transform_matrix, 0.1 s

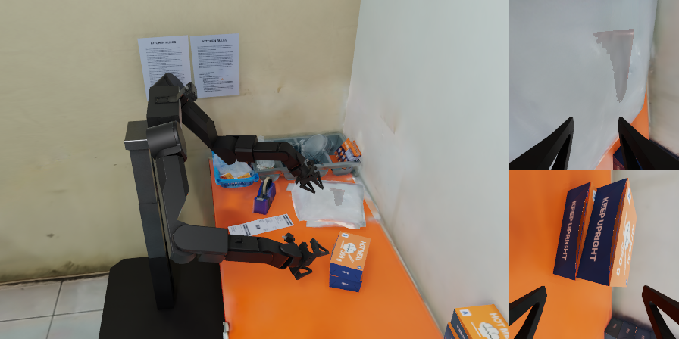R 489 -476 120, 85 20 -49, 50 -4 86, 99. L 613 -9 74, 60 -33 -73, 64 -35 68, 44. Camera 120 -1542 1262, 11 82 -56, 99 -14 0
right matrix: -0.151 0.504 0.850 0.489 0.980 -0.039 0.197 -0.476 0.133 0.863 -0.488 0.120; gripper: 0.099
left matrix: 0.483 0.640 0.598 0.613 0.875 -0.351 -0.333 -0.009 -0.003 0.684 -0.730 0.074; gripper: 0.044

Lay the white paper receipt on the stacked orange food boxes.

right matrix: -0.008 0.576 0.818 0.455 0.959 -0.227 0.170 -0.406 0.283 0.785 -0.550 0.128; gripper: 0.100
left matrix: 0.485 0.605 0.631 0.596 0.874 -0.339 -0.347 -0.001 0.004 0.720 -0.694 0.089; gripper: 0.046
